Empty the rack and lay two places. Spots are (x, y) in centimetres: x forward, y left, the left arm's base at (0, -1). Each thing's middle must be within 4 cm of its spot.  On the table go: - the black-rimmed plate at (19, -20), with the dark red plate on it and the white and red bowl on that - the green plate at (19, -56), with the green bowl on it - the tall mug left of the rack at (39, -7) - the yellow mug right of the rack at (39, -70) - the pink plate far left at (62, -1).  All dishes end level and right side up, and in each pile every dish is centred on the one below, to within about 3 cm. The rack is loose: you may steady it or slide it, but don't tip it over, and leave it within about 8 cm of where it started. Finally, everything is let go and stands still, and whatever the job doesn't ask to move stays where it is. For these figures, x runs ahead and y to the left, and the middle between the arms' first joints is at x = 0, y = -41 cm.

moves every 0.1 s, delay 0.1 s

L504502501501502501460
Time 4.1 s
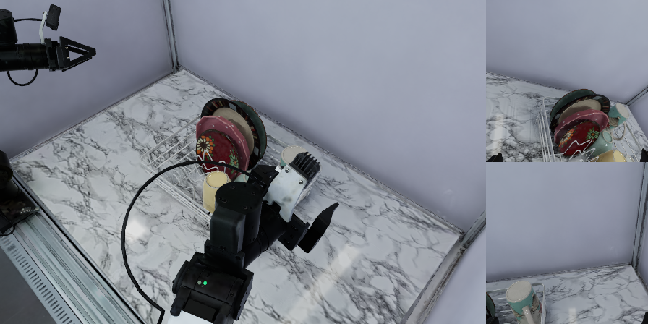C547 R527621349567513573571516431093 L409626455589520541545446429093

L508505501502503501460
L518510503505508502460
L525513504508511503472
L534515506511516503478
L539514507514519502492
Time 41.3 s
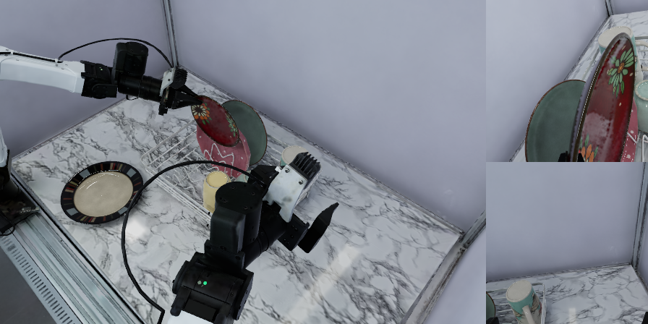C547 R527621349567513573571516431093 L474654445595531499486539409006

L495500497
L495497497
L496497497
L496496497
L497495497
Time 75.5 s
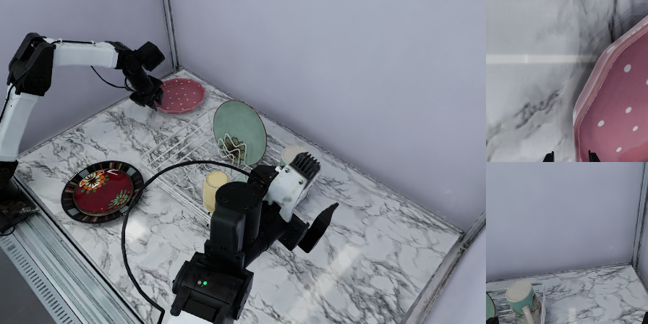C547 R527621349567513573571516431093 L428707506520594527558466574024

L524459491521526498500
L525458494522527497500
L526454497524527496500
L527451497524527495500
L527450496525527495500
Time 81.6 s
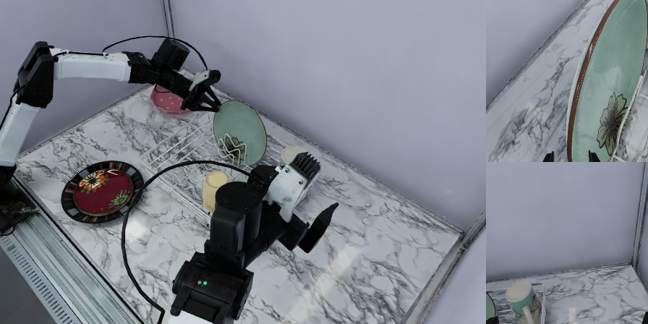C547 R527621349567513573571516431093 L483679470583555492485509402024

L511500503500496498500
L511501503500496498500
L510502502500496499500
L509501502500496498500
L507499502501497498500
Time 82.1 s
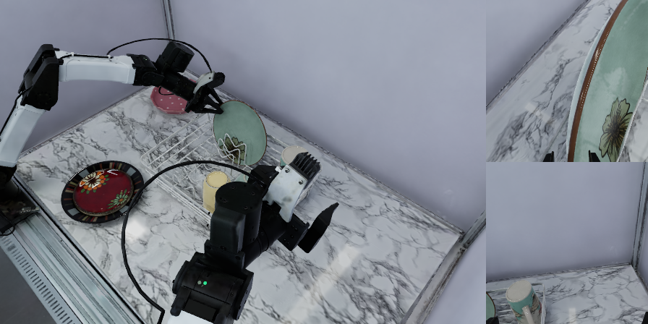C547 R527621349567513573571516431093 L486681470583556493486508401024

L506497502501497498500
L505497503501497498500
L505497502501497498500
L505497502501497498500
L504497502500498498500
L503498502
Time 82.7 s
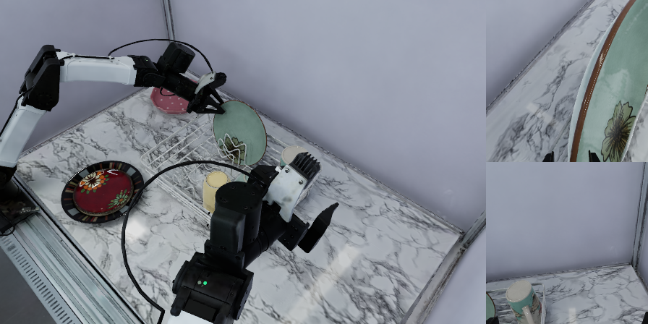C547 R527621349567513573571516431093 L487681470583555494487509401024

L502500502
hold
hold
hold
L499498500
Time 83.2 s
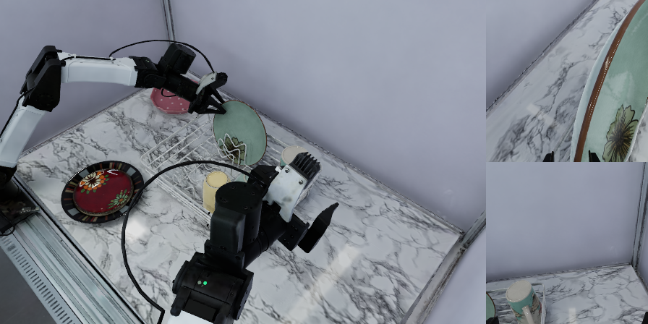C547 R527621349567513573571516431093 L488681470584554495489509401024

hold
hold
hold
L499499500500500500476
L499499500500500500477
L499499500500500500488
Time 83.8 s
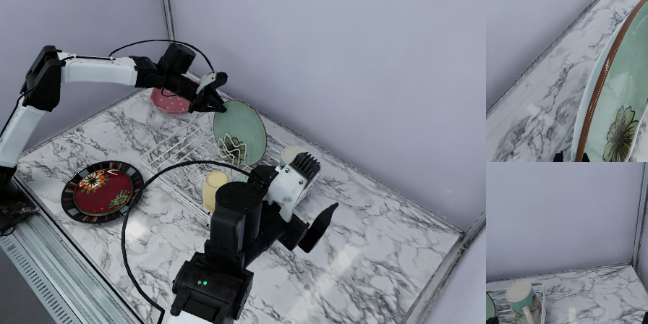C547 R527621349567513573571516431093 L488681470584554495489508401008

hold
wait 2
L498499497503501499497
L497497495505501497497
L494495492509501494497
L490492491512500492497
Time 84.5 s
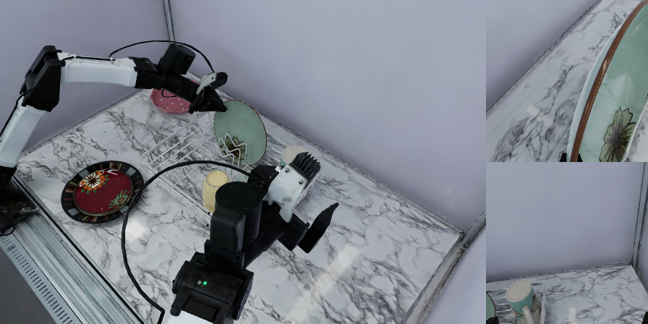C547 R527621349567513573571516431093 L488680470585553496489509401003

L489489490514500491497
L488487489514499491497
L489485490514499491497
L489482490515499491497
L492476494512499492497
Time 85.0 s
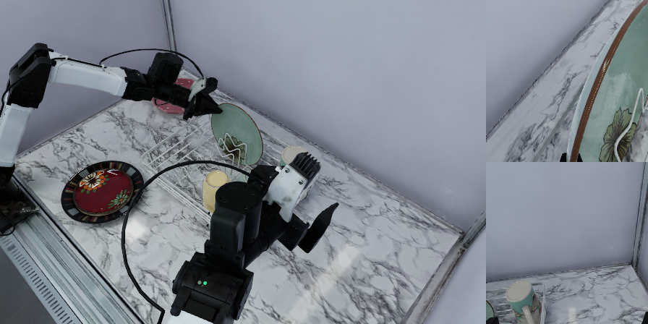C547 R527621349567513573571516431093 L485679466590543502491523403003

L494471496510499493497
L497463501507499494497
L499454503506499494497
L501442506504498494497
L503430507504498494497
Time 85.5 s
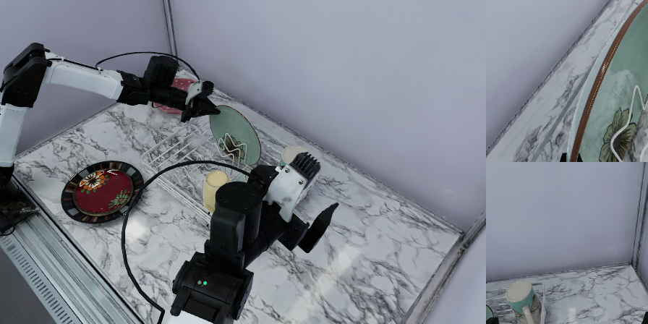C547 R527621349567513573571516431093 L484678464591542504490531405003

L503416506502499494497
L503420503502500491497
L503414502501500490497
L500429501501500490497
L499428500500500491497
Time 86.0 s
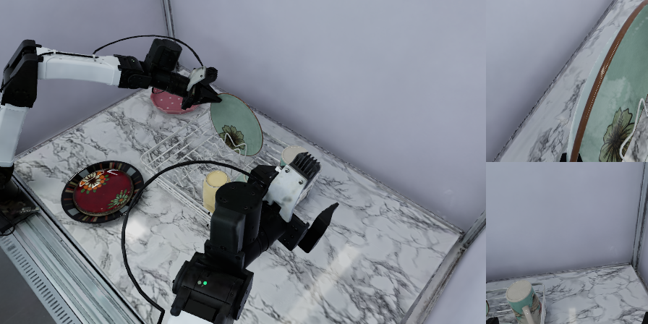C547 R527621349567513573571516431093 L485667466589546505490531406003

L499428500500500490497
L499434499500500490497
L499441498500501490497
L499451497500501490497
L499454497500501490497
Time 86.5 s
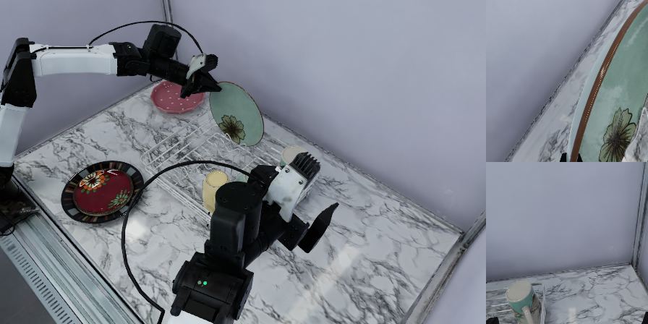C547 R527621349567513573571516431093 L485660467588547507490532406003

L500455497500501489497
L500455497500501489497
L500456497500501490497
L500458496500502490497
L499463497500501491497
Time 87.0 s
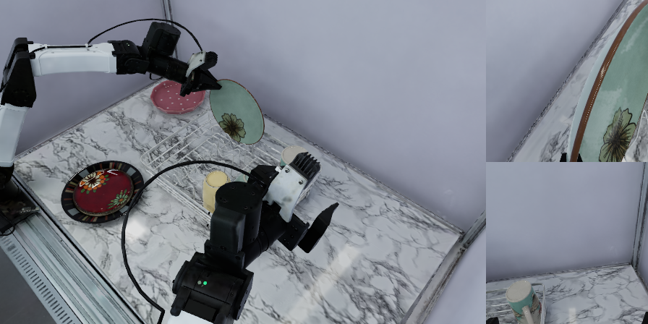C547 R527621349567513573571516431093 L485656466589545506490531405003

L499475499500500493497
L501491503501499496497
L503504506
L504512507
L503513506
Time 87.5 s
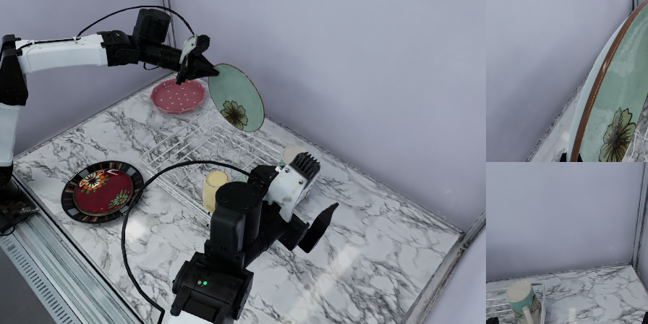C547 R527621349567513573571516431093 L484645464593537504491532406003

L503514505
L503515504
L503516504500499503497
L502517503500499504497
L502517503500499504497
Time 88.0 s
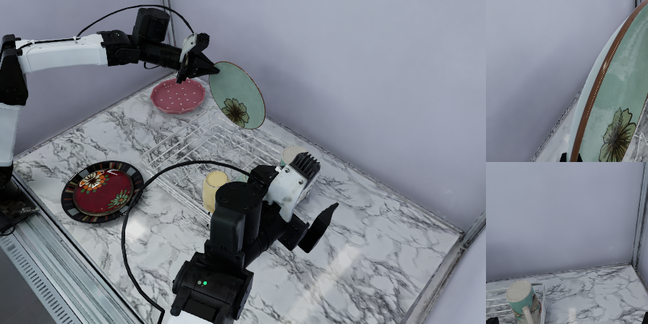C547 R527621349567513573571516431093 L485644465593536505492532406003

L501514502500499503497
L500509501
L499504499
L499502499
L499503499
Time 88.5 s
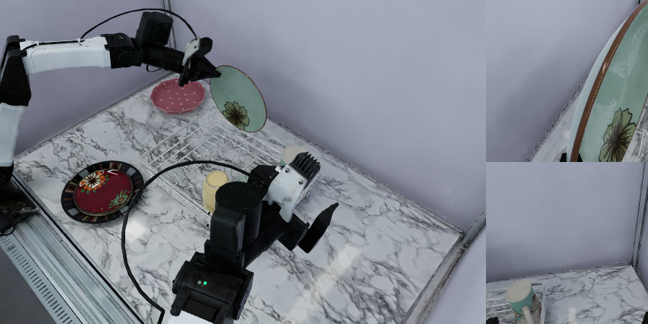C547 R527621349567513573571516431093 L485647466592538506493532406003

L499502498
L499502498
hold
L500498499
L500497499
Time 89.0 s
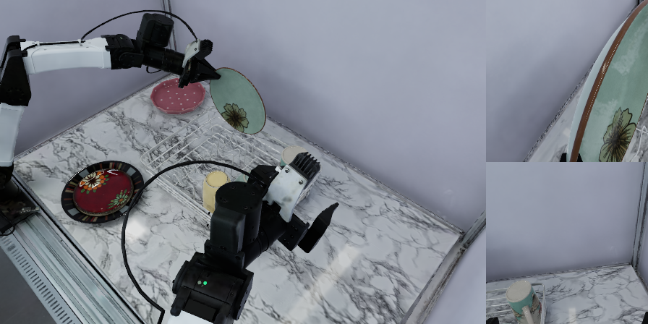C547 R527621349567513573571516431093 L485649466592539506492532406003

L500497499
L500497499
L498495494498500500497
L496494490495499500497
L490491478490498501497
L484488468485497502497
L478481457481496502497
L475470448480495501497
L475464449480495499497
L475468451480495499497
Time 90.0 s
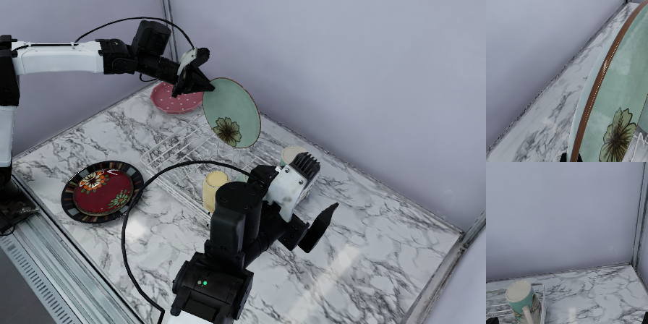C547 R527621349567513573571516431093 L481652456589545502494516401003

L474478455479494501497
L473489457479494504497
L473495455479494505497
L473497453479495505497
L473496452479495505497
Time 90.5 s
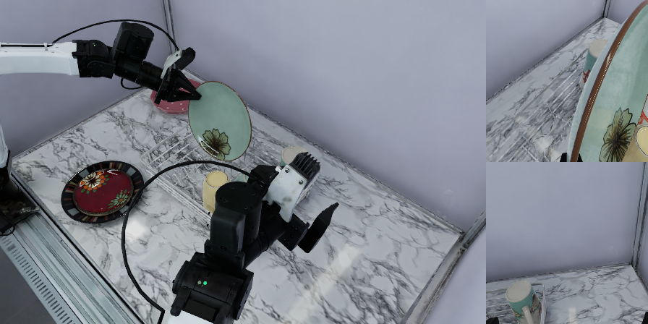C547 R527621349567513573571516431093 L473647439588546496498495400003

L479492466484495503497
L480493467484495503497
L479496467484494503497
L476502460482495505497
L480498467486496503497
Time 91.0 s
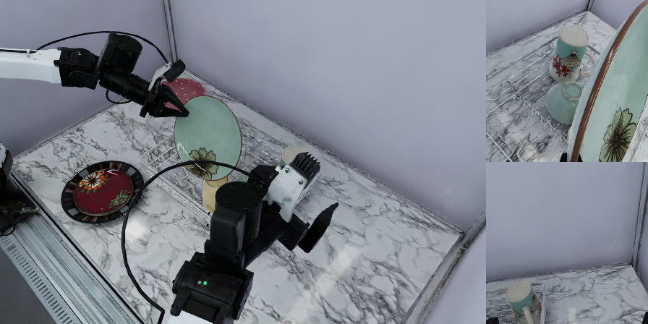C547 R527621349567513573571516431093 L466649425586550490502477403003

L482497464486496503497
L481499465485495503497
L478504461483494504497
L482501470486496503497
L485500469486496502497
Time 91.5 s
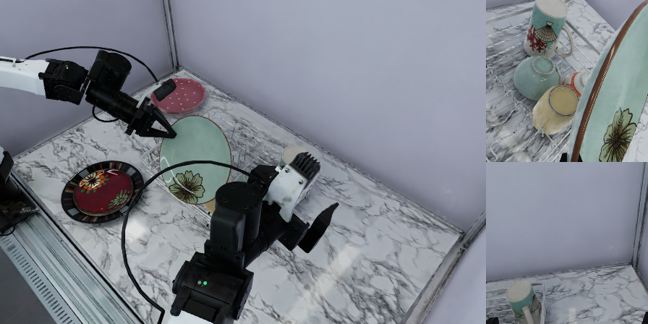C547 R527621349567513573571516431093 L460654411582555484507463407003

L486500469486494502497
L483505464484494503497
L487501471487495501497
L489501469486495501497
L491502471485493501497
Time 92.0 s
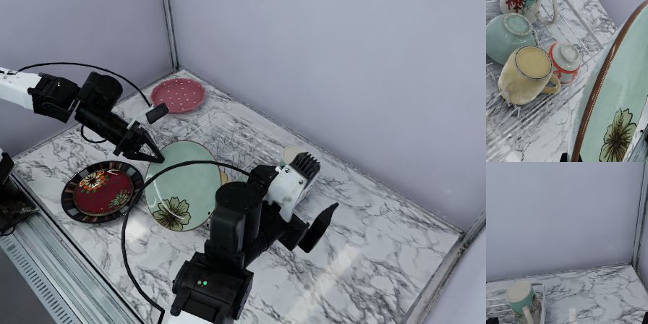C547 R527621349567513573571516431093 L454661398578559478513451414003

L489505467484492501497
L492501474487494500497
L492503471486494501497
L495504473485493501497
L495510469483491502497
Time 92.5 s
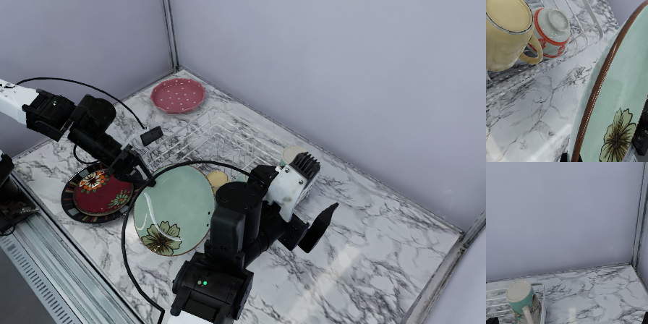C547 R527621349567513573571516431093 L450668387575561473521440422003

L496507477487493501497
L497513475486493502497
L500518476486492503497
L501525473484491505497
L503534472484490507497
